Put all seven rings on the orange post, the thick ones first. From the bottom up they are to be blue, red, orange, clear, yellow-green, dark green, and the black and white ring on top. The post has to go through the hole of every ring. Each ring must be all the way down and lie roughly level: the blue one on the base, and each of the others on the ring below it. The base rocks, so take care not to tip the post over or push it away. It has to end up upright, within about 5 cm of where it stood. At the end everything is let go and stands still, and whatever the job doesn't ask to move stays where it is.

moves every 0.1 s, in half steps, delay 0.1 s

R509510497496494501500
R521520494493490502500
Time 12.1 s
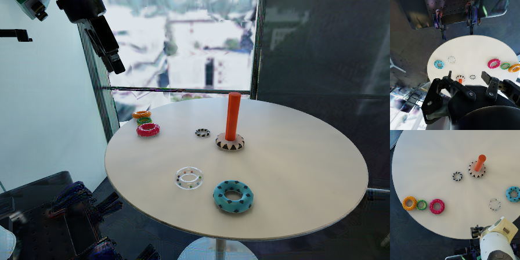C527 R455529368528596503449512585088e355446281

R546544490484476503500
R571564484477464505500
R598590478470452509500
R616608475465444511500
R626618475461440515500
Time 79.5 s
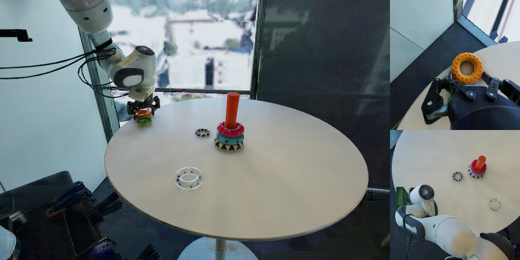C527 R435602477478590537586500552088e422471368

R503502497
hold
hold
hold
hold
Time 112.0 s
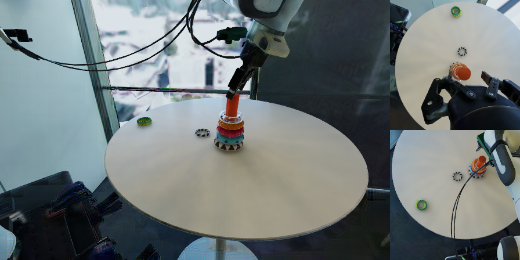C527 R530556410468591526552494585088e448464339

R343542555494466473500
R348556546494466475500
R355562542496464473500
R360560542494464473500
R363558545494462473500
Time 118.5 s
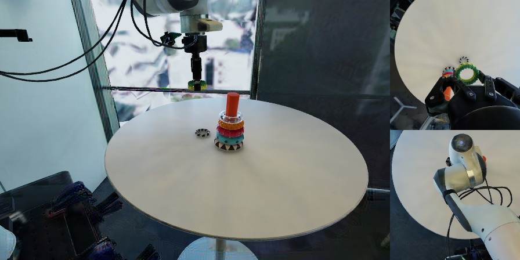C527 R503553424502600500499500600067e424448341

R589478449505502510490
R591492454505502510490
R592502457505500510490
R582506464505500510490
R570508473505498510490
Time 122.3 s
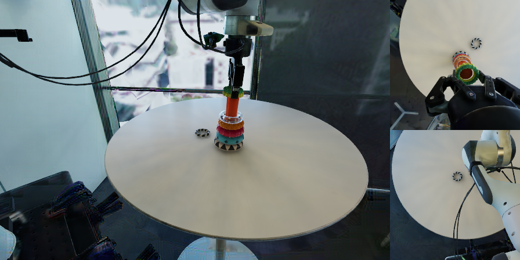C527 R530555409496600501504499600067e437456341

R500522500
R500524500
R498522499
R498524499
R498524499
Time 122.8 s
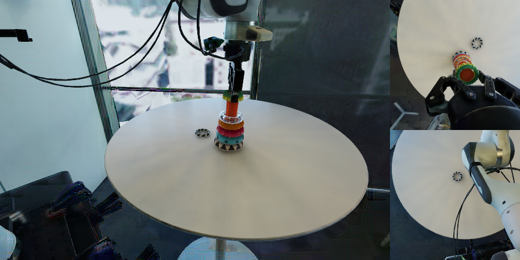C527 R530559409496600501504499600067e438457342

R498522499
R498522499
R498524499
R498522499
R498524499
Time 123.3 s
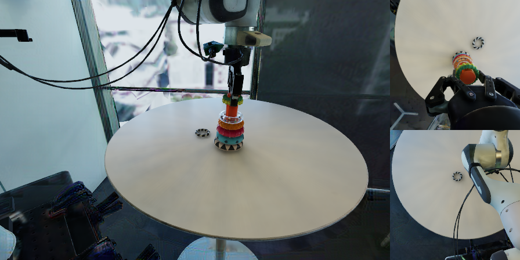C527 R529562409496600501504500600067e438458342

R497524501
R497522501
R497522501
R498522499
R498522499
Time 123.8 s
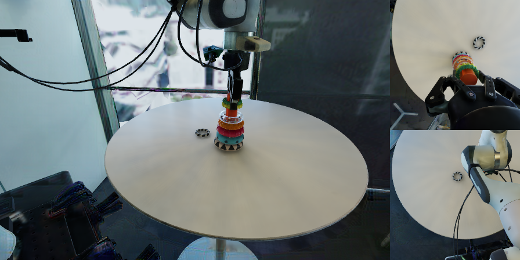C527 R529565409496600501504500600067e439459343

R498522499
R497524501
R497522501
R497516501
R498512499
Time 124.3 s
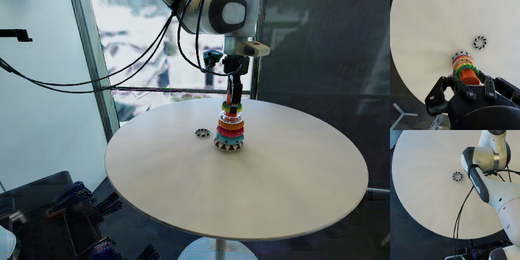C527 R529568409496600500504500600067e439460344

R498508499
R498506499
R498506499503500499521
R498508499503500499521
R498506499503500499521
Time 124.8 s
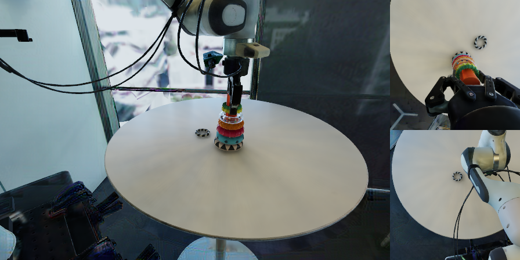C527 R529569409496600501504499600071e440460344

R498504499501500498513
hold
R496498499
R496496499
R498496499
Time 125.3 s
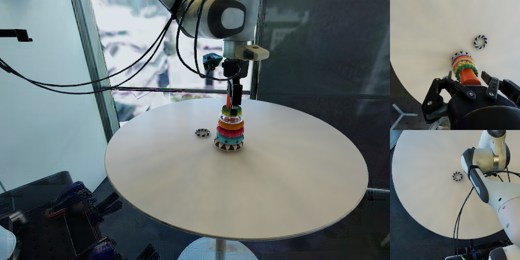C527 R529570409497600502505498600088e440460344

R498496499
R499496497
R499496497
R497496497
hold
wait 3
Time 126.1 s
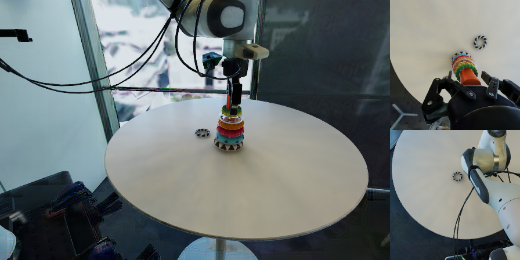C527 R529570409497600502505498600088e439459343

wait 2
R496488501
R491476501
R460472501
R428472501
R407494513497498501500
R400516528
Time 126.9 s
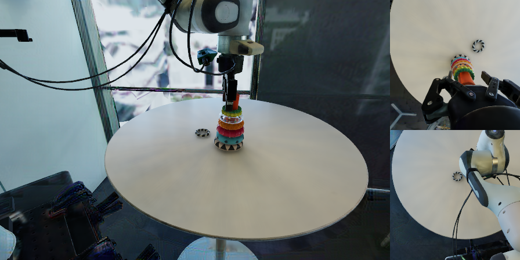C527 R525567410497600502503498600088e437457343

R417558553497498495500
R436592571497496495500
R456616582496494492500
R470628589496494492500
R487626576496496494500
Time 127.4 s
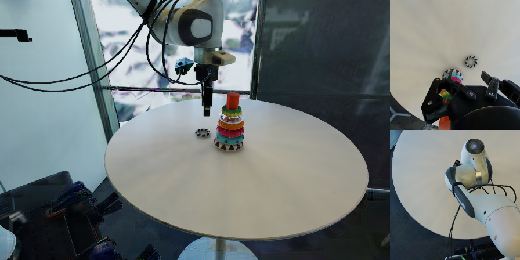C527 R507577421497600502496498600088e432456346

R501620566496498494500
R516606547
R522596535
R525574525
R523556520
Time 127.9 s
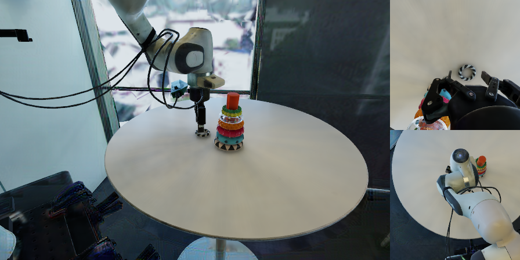C527 R503597429499600500492499600088e435466355

R522534518
R520520517
R518512516
R518510515
R516510514
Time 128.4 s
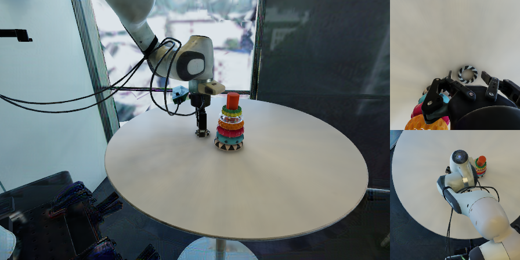C527 R504601430499600500492500600088e437469357

R515512511
R511512510
R508510507
R505506504
hold
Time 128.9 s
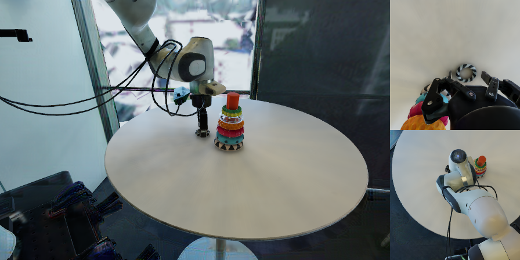C527 R505602432501600500494500600088e437471358

hold
R499496496
R497496495
R496496494
R495496496
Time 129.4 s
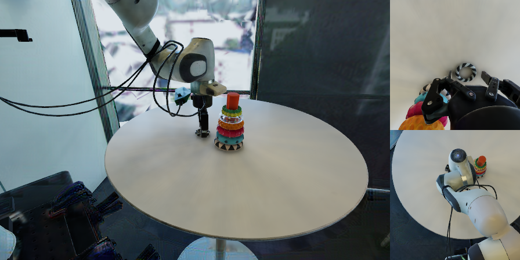C527 R506603432501600500495500600088e438472358

R497496497
R497496497
R499496497
R499496497
R499496497
R499496497
R499496497
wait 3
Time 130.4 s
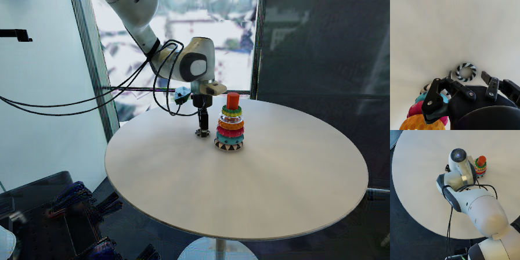C527 R506602432500600500495500600088e438472358

hold
hold
R497502497500498500460
R498500499500498500460
R498500499500498500460
R500500500500498500468
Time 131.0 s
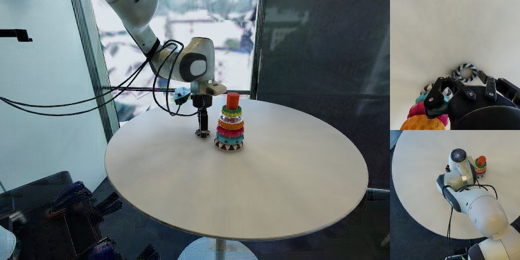C527 R506602432500600500495500600070e438472358

R500500500500500500477
R499504497500500500481
R500502500500500500481
R502502501500500500481
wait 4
R496488505
R493474508
R487436515
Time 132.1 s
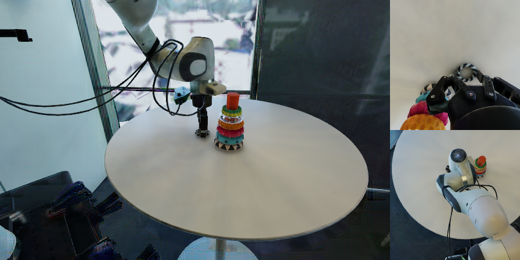C527 R505602432500600500494500600062e437471358

R479402520
R479360518
R481334513
R485322506500502500490
R489320501
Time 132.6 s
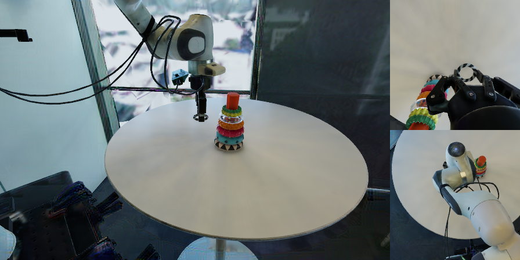C527 R504583434499600500493500600062e433463354

R499328491499504502490
R511338485
R537374466
R561406449502502501490
R580452432
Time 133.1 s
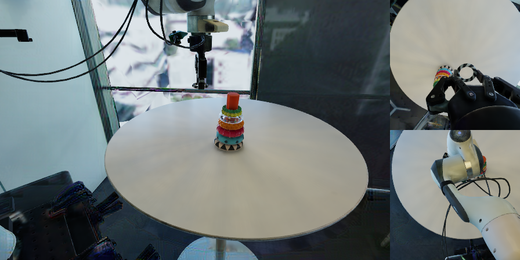C527 R505552431499600501494499600062e428453345

R591484423
R591504423
R589512429501500504490
R578516444
R569516458
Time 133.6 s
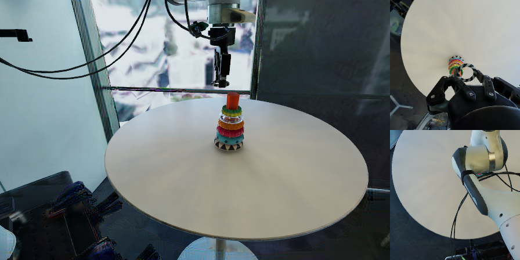C527 R520548415499600500494500600062e431451340

R552514482
R539510496505502504490
R523504512505502504490
R515502520
R509500522
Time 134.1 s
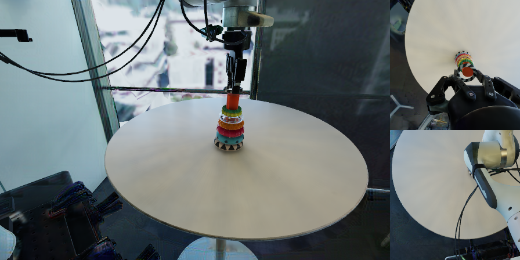C527 R529550406498600500494500600062e435453338

R508500522
R508500522
R509502518
R506502513
R504502508
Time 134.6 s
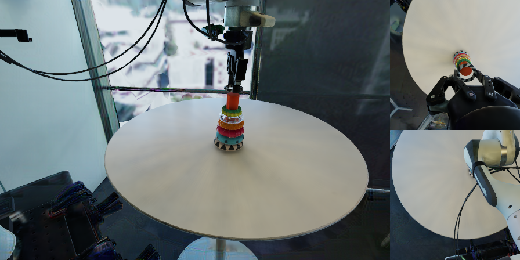C527 R529550408497600502495498600062e436454339

hold
hold
hold
R499498497
R499498496
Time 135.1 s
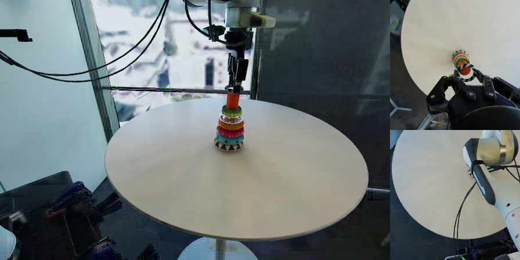C527 R530551409497600502494498600062e437455340

R497498497
R497498497
hold
hold
hold
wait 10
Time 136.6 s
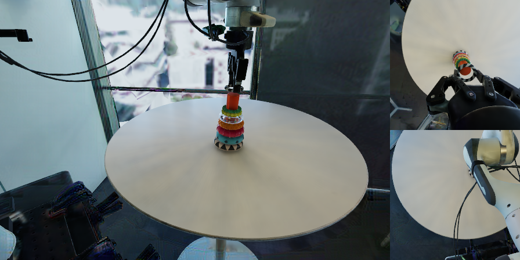C527 R530550408497600502495498600062e437455340

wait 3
R501508503
R499512502
R499516502
R501518503
R503520505
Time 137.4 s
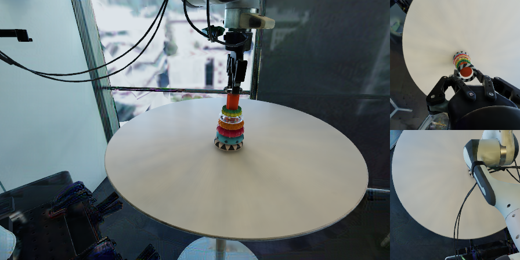C527 R529551408496600501495499600062e436455340

R504520506
R506522508
R506524508
R507524511
R507526511
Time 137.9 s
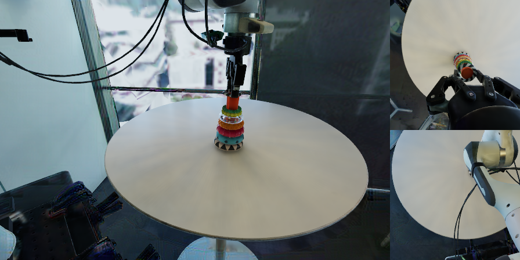C527 R529554407496600501495499600062e436455340

R507530511
R505534510
R500500500
R500500500
hold
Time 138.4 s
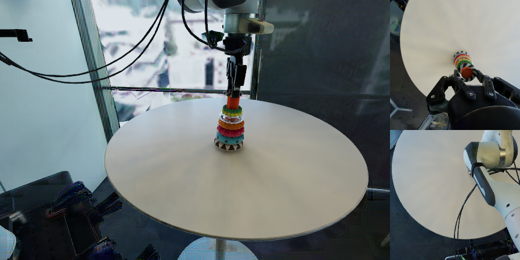C527 R529554407497600502495498600062e436455340

hold
R503492503
R504486506
R506480506
R506478506
R506484506
R506490506
R506494506
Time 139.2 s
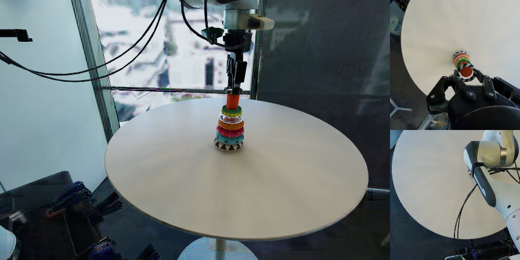C527 R529552408497600502495498600062e436454339

R506498506
R506498506
R506498506
R506502506
R507504504
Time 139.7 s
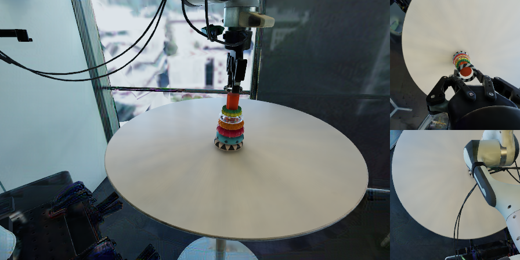C527 R529550408497600502495498600061e436454339

R508508503
R506508502
R504504499
hold
hold
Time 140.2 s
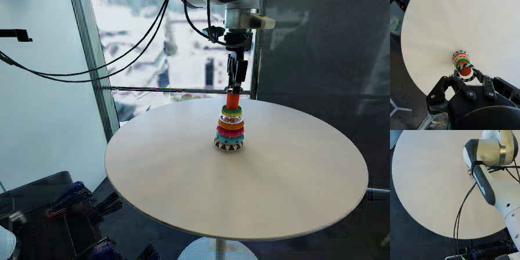C527 R530551409497600502494498600061e437455340

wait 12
R497502497
R497506497
R497510497
R497512497
R496518499
R498522499
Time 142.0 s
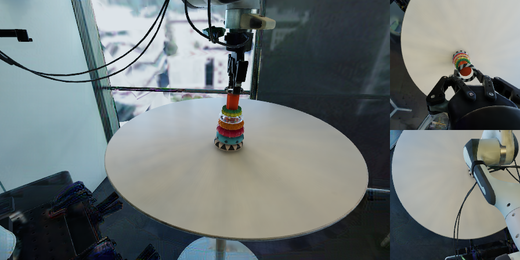C527 R530552408496600502495498600061e437455340

R500522500
R501526503
R505528504
R507528504
R509530505
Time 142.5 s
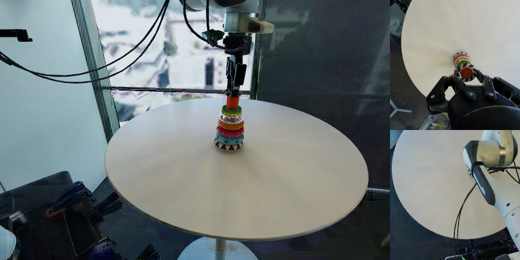C527 R529554408495600501495499600062e437455340

R507532504
R507534504
R505538504
R506538506
R508532507
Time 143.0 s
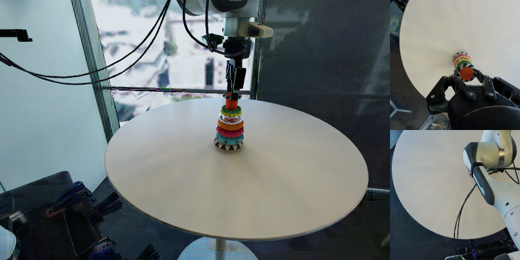C527 R529556408495600501495499600061e437456340

R508532507
R508530507
R508530507
R508530507
R506532506
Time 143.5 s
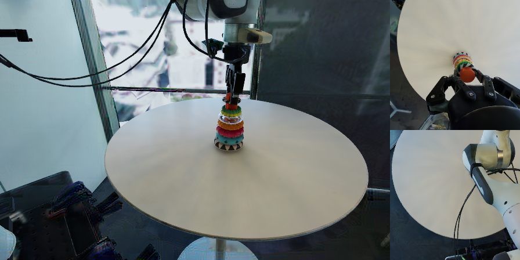C527 R529560408495600501495499600061e438456341

R507530504
R507524504
R509520505
R508516507501500496527
R508516507501500496527
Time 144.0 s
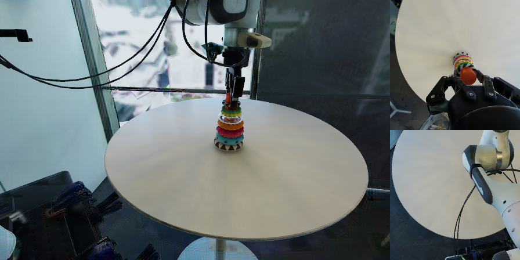C527 R528562408495600501495499600061e439457341

R508516507501500496527
R509516505501500496518
R507514504501500496509
R506510502
R502504501
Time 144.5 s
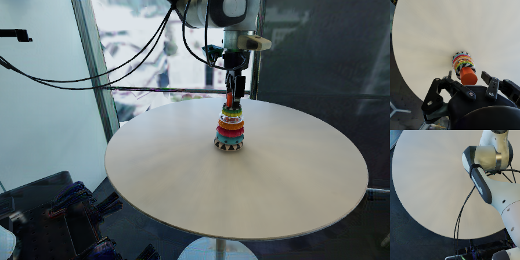C527 R529564408497600501495498600088e439458342

hold
hold
hold
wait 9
R499484497
R499472497
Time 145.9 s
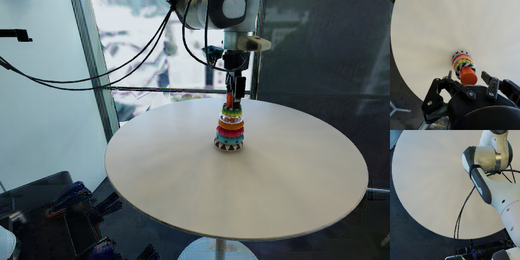C527 R530564409497600502494498600088e439458341

R499442496
R497418495
R481402481
R467396472
R446414454
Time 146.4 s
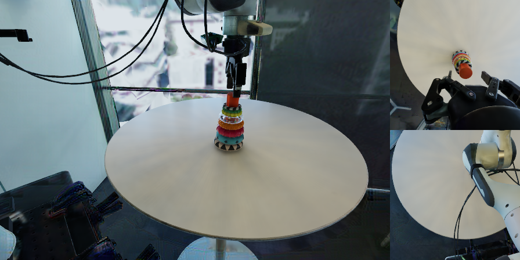C527 R529553408499600502494497600088e436454339

R427432442
R422454438
R422466442
R437478456
R452486467
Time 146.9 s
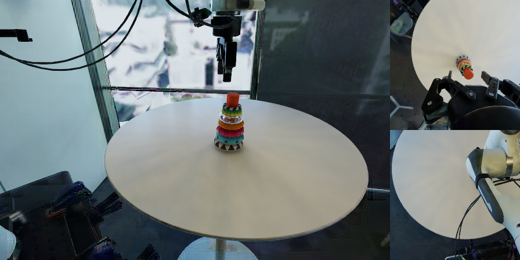C527 R519541401498600502494498600088e426445331

R471494480
R485500489
R494502494
R499504497
hold
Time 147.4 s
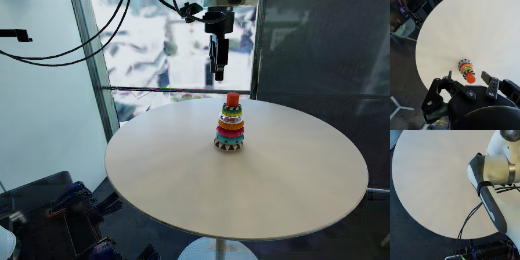C527 R514539397497600502494498600088e422441328

hold
hold
hold
hold
hold
